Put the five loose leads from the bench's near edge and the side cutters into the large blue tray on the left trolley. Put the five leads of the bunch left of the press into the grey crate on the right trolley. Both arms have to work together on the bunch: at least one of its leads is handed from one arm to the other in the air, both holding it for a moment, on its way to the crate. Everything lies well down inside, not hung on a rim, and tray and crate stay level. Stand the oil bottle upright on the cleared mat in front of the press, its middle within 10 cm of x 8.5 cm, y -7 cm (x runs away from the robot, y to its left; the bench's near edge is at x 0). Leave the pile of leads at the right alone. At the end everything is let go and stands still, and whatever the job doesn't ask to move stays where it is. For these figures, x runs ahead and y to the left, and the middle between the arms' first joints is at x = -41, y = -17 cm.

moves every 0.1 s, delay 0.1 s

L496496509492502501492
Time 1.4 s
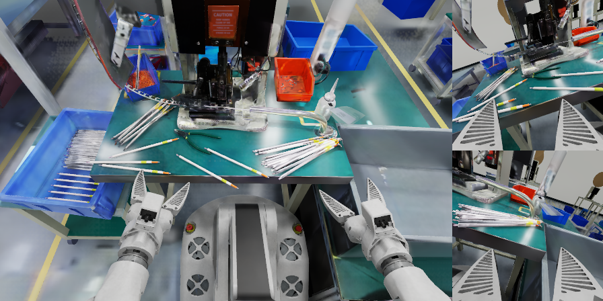C554 R581660333501541591595471512119e557617174 L455654338504536593595529485119e398593199

L491492518485503501492
L492486522482505502487
L491482526481506502492e472503569
L489478530479507503487e465469591
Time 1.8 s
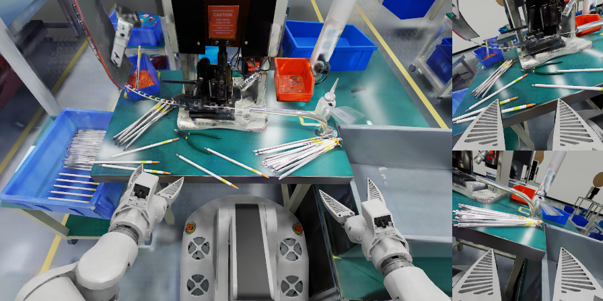C554 R581660333501541591595471512119e557617174 L452654343506552585594525478104e396596205

L488474533476508504492e468441602
L488468536473509504487e478424607
L489462539472509504492e492416607
L491459539476510502487e503436596
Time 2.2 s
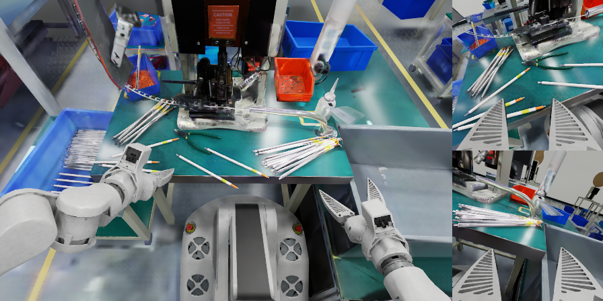C554 R581660333501541591595471512119e557617174 L447654350509572569592520467085e389586228

L498466529484507503492e507467572
L492462530487505502500e507479572
L490464528492503503500e504483557
L483460536489502503491e505460566
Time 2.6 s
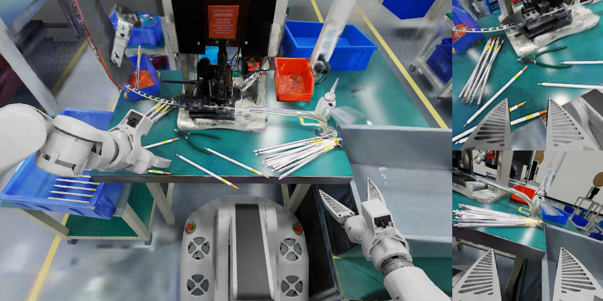C554 R581660333501541591595471512119e557617174 L447653355513585551589512457074e389575251

L481458534489504503491e505448560
L475452542485504502500e512410567
L474452537485505503500e515401560
L464451542482507502494e524386562
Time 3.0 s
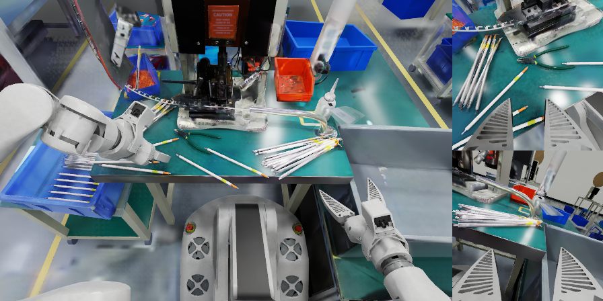C554 R581660333501541591595471512119e557617174 L448654359514588545589509455064e390575261

L463450535484506503494e524386552
L458448528486505505500e524386541
L452447520488504508500e524387529
L446448514490502509500e523390518
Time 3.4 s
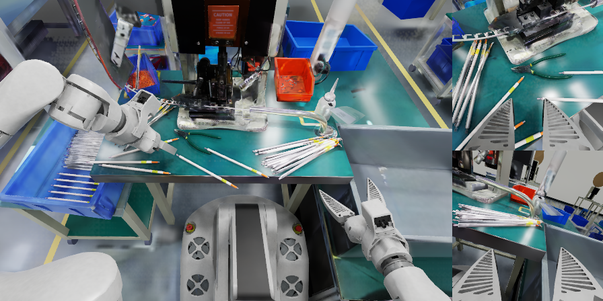C554 R581660333501541591595471512119e557617174 L452655365520590539587502450057e391572270

L441449509492500511500e522396507
L439451506494498511500e521404498
L440454505496497510500e519413491
L443457504499496509500e516425485
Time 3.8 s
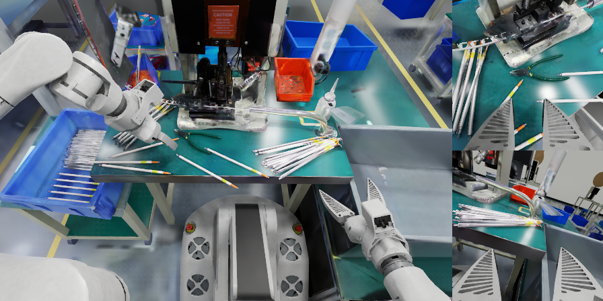C554 R581660333501541591595471512119e557617174 L452652367521593530584498445057e394558278

L439460516497498507500e523431497
L438467527498500504500e520449500
L442474534501502501500e515468503
L453493528503503498500e503491497
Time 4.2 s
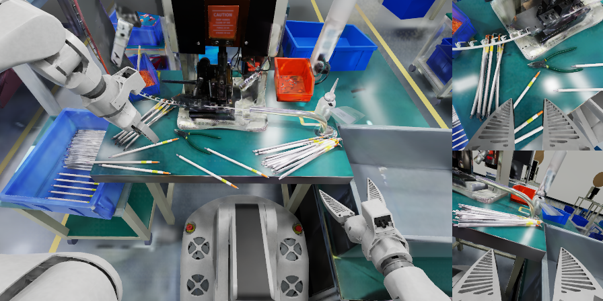C554 R581660333501541591595471512119e557617174 L437647371517596524584499445057e399544279

L463505522506504496500
L470511518507503495500
L474513515507503495500
L484509509505501497500
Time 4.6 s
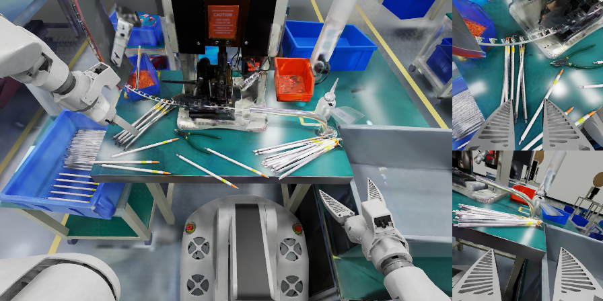C554 R581660333501541591595471512119e557617174 L422650379522593529580500441057e397545277

L486508507504501497500
L484509509504502497500e497506497
L483511508504502497500e498505499
L488502509504501498500
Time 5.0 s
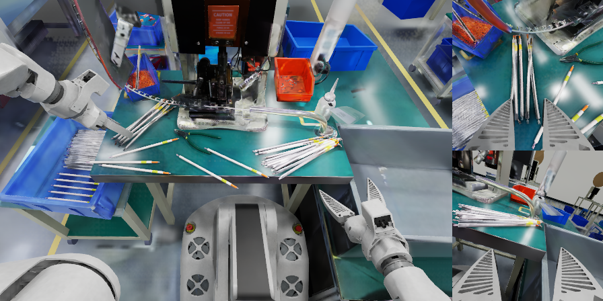C554 R581660333501541591595471512119e557617174 L415655382527590533579499439057e395549275

L491500508503501498500
L491504505502501499500
L490507503502501499500
L492505502
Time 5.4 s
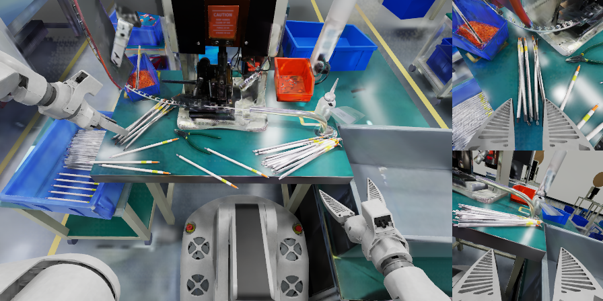C554 R581660333501541591595471512119e557617174 L412655385530588537578500437057e395550275

L494504502501500499500e503496503
L495504502e504494504
L495495508503501500500
L496498506
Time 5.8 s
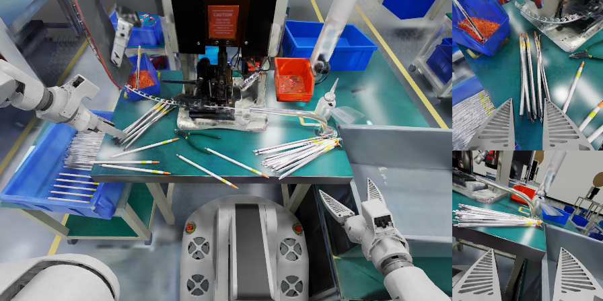C554 R581660333501541591595471512119e557617174 L410658385531588537578499437057e395550275

L495502503502501499500
L496502501
L498501500e502496502
Le503494503
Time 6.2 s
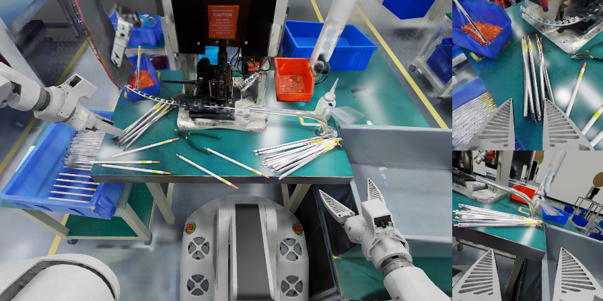C554 R581660333501541591595471512119e557617174 L408659385532587538577500436057e395551275

L500493505
L500496504
L500499502
hold
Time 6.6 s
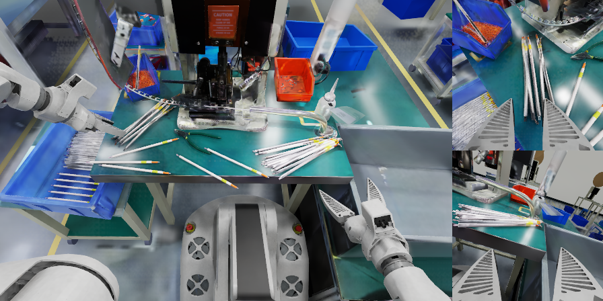C554 R581660333501541591595471512119e557617174 L408658386532586539577500436057e396549276

hold
hold
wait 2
L500500502
L501501504
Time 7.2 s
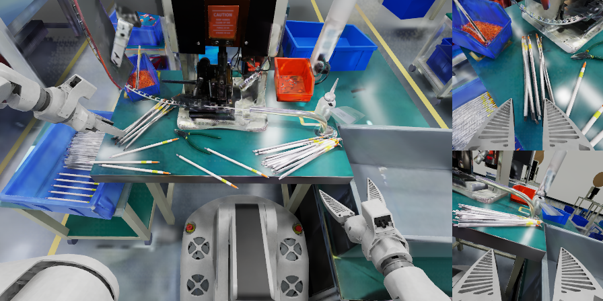C554 R581660333501541591595471512119e557617174 L408658386532586539577500436057e396549276

L502502504
L502503502
L502503502
L502502504
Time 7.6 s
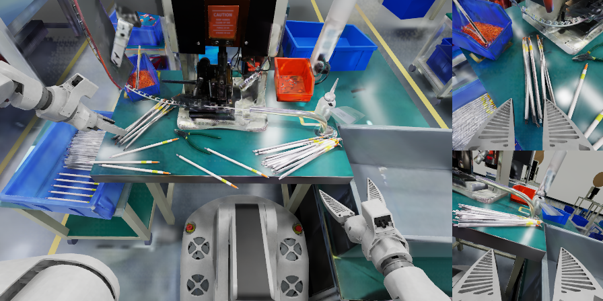C554 R581660333501541591595471512119e557617174 L409658388532586539577500436057e396549278

L502503504
L502503502
L502503502
L502502504
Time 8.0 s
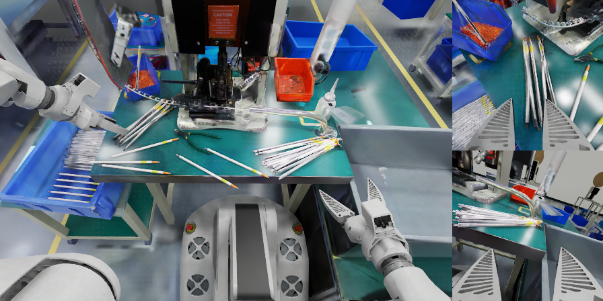C554 R581660333501541591595471512119e557617174 L409659389532586539577500436057e397549279

L502503504
L502503503
L502502503
L502502503
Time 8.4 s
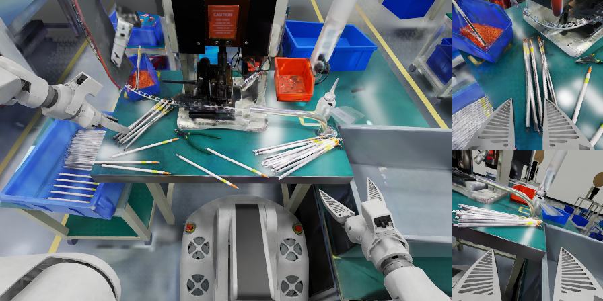C554 R581660333501541591595471512119e557617174 L410659391532586539577500436057e398549281

L503503504
L502503503
L501503501
L500504499
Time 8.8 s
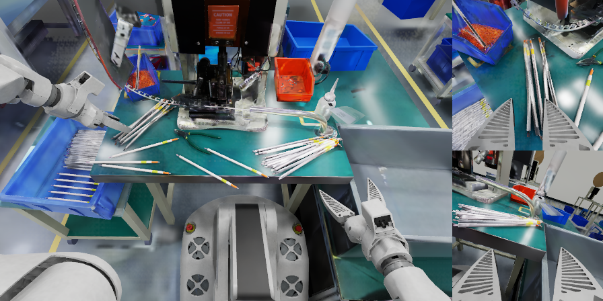C554 R581660333501541591595471512119e557617174 L411660392532586539577500436057e399549283

L501504500
L501505499e503498504
L501505499
L500500502
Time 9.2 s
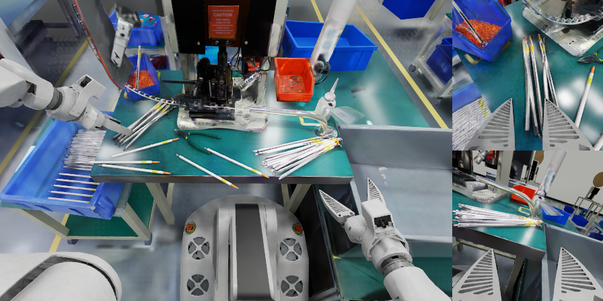C554 R581660333501541591595471512119e557617174 L411662391532587538577500436057e399549284

L500501502
L500503500
L500504500
L501505500
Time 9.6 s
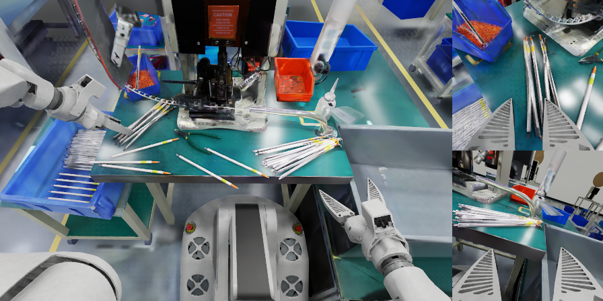C554 R581660333501541591595471512119e557617174 L411662392532586539577500436057e400548285

L501505500
L500504499
L500504499
L500505500
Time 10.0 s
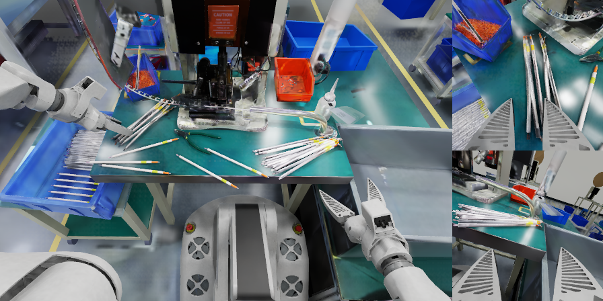C554 R581660333501541591595471512119e557617174 L411664392532586539577500436057e400549285

L500505499
L500500500
L500500500
L500499499
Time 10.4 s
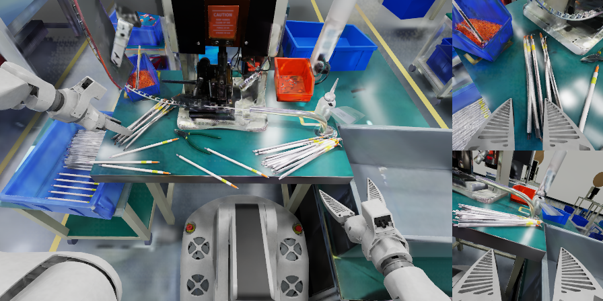C554 R581660333501541591595471512119e557617174 L411664392532586539577500436058e400549285

hold
hold
L500501498
L500501498500500500460
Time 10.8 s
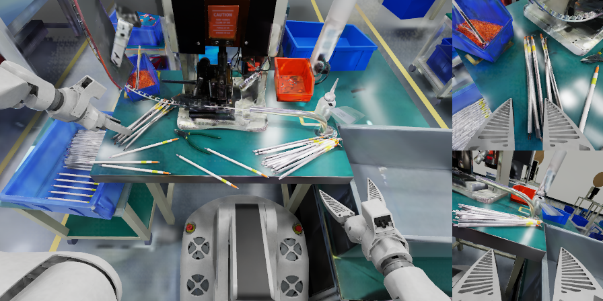C554 R581660333501541591595471512119e557617174 L411664393532586539577501436058e400549285

L500501499500500500460
L500501499500500500462
L499501499500500500482
L499501499500500500483
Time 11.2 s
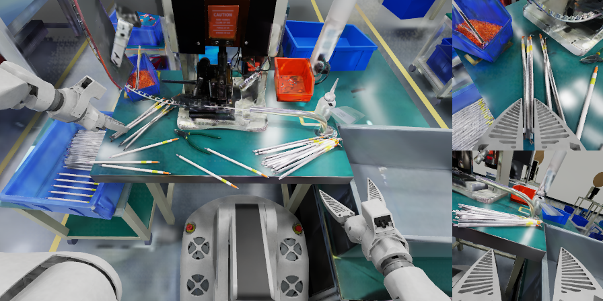C554 R581660333501541591595471512119e557617174 L411664392532586539577500436019e400549285

L499501500500500500483
L500501500
L500501499
L498495497
L496489495
L495480494
L494474493
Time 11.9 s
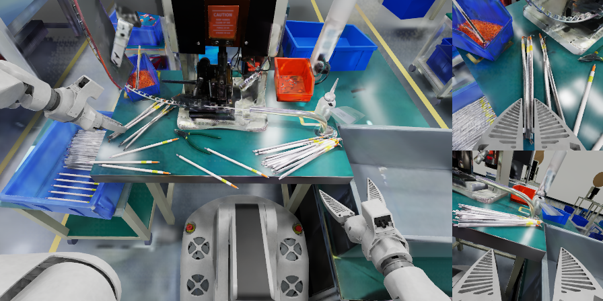C554 R581660333501541591595471512119e557617174 L410661391532586539577500436019e399548283

L497481497
L500490501
L501498500
hold
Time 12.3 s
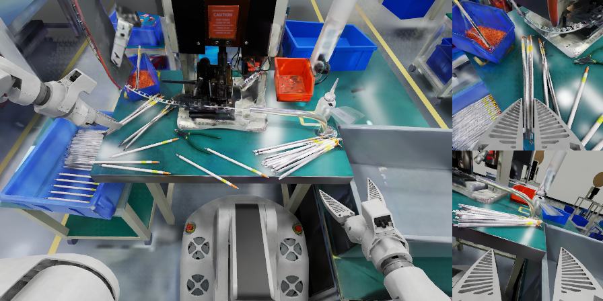C554 R581660333501541591595471512119e557617174 L408656390532586539577501436019e398547279

hold
R493495505499493496494 L498498486500507500490
R486490510498487492494 L494497473500513500490
R483484514499484490490 L493492471501516499490
R482483515499484490493 L492490472501517499490
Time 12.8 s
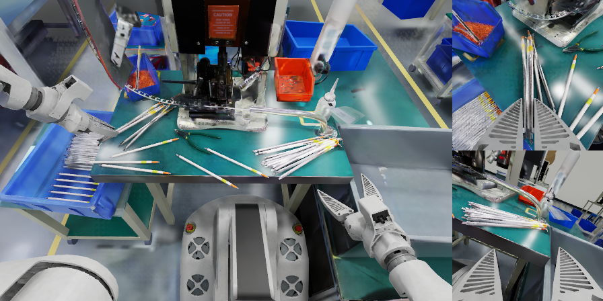C554 R579660335495543590592467521113e562621175 L407657383535587534571500429019e397548277

R482483515499484490489 L496491473502519500490e492512487
R482482516500483490493 L500492473502520500490e493511489
R482482516500483490489 L511495477501519499490
R481483516499483491493 L517495483501519499490
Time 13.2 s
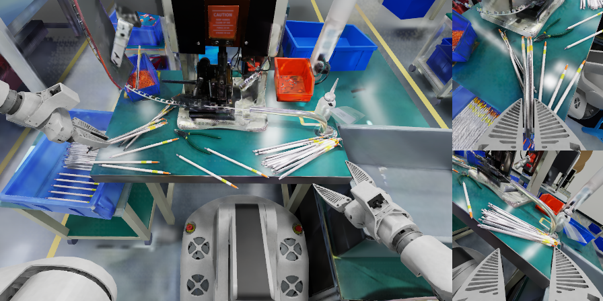C554 R571654340479548585577455545095e582636188 L406654369544587523546500411019e394551273

R481482516499483490489 L526496491500519500490
R482482517500483490493 L532498496500518501490
R483483516500483490489e548511567 L537499499500515500490
R484483516499484490493 L538498499500513500490
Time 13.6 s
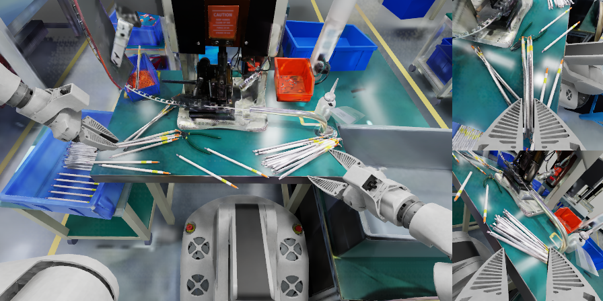C554 R563649345465554577558448563079e602645210 L416652366548587512523500403018e396549277

R483483517499484490490 L538497500500511500490
R482482518499484490493 L539496502501510499490
R478483517498484490489e548467575 L539496501501508499490
R477482517497484490493e546455576 L539496500502507500490
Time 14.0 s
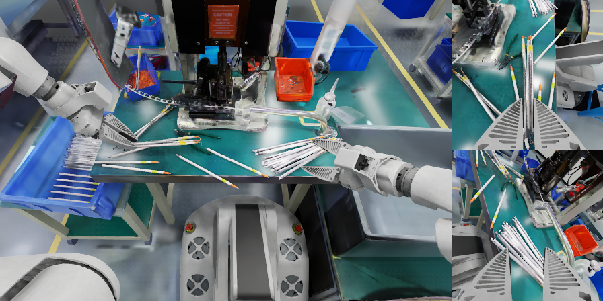C554 R554644350455562565534445576064e618642237 L431651365550587505509501400018e399547281

R479484519497486490492 L539494501502504500490
R478482520497487491495 L538493501502503500490
R475481519496490493494e515449569 L538493501502502500490
R475478520496492495500e507449565 L538493501502502500490
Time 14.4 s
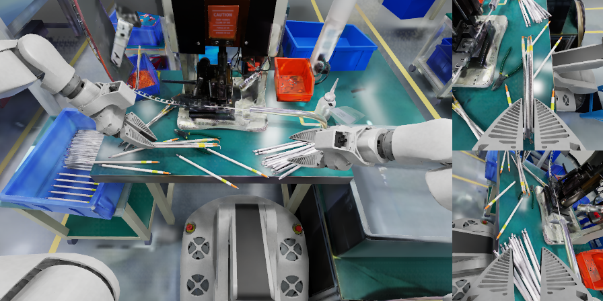C554 R542642353450573547510451587053e630626264 L446650365550587504503503400018e400544282

R477477522497496497500 L538493500502502500490
R474477521497497498500 L538493500502502500490
R468482514494498500500e479475552 L538493500502502499490
R466483514494500501500e476476547 L537494500502502500490
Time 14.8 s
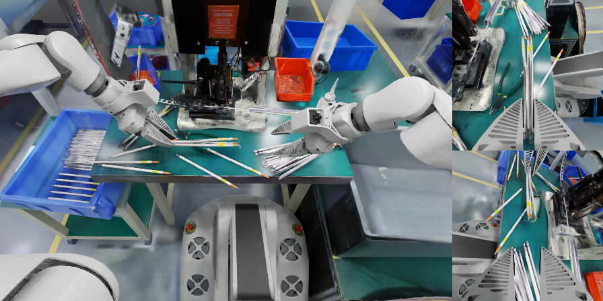C554 R531641356450580534501461592050e628613287 L461647365550587506501506400018e402540282

R467485513494501501500 L536496499
R465489510493500501500 L535496498501501500490
R464492507492500501500 L521499498e501500503
R464493507492500501500e471480530 L507500498e498503500
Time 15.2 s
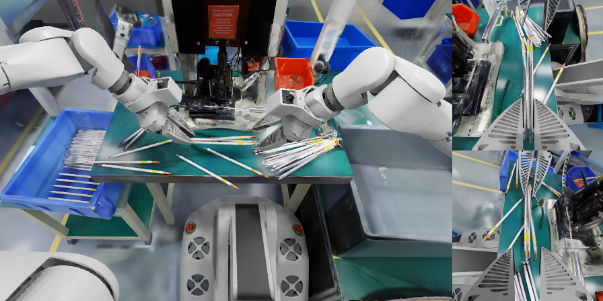C554 R517638360449583525502472596050e617607303 L474645365550586507499509400018e405537284

R478494505495500501500e486481518 L499503498
R483492508497500501500
R480497505495500500500
R477497502494499501500
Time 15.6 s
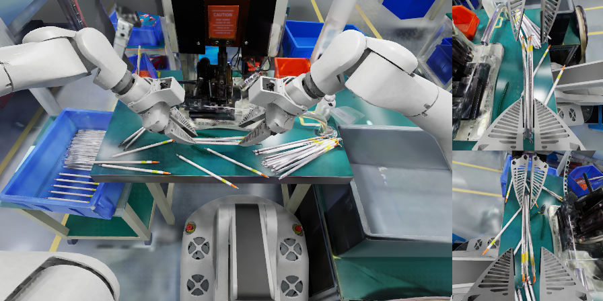C554 R509637362449584519502480598050e610602310 L475645365550586507499509400018e405538284

R485497500496500501500e492486509
R489499500497500500500e496485507
R491495506499500500500
R490496504
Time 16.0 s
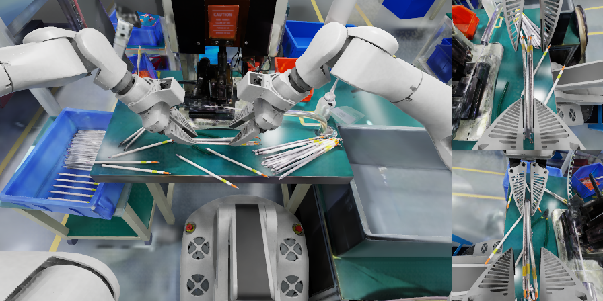C554 R502637362448585512502487599050e605597314 L475645365550586507499508400018e405538284

R491499500498499500500
R492500500e497488504
R493498500498500500500e499487504
R495495505
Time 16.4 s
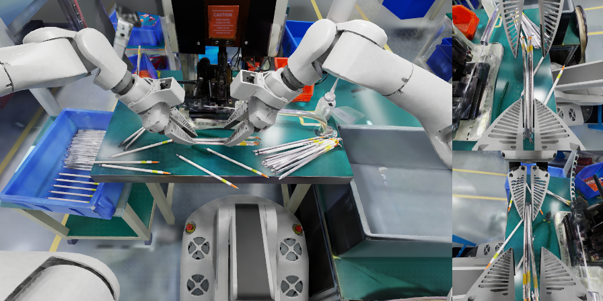C554 R499638361448585509501490599050e603595316 L475645365550586507499508400018e405538284

R495498503499500501500
R494500500
R496500499e500491502
R498500498e501491501
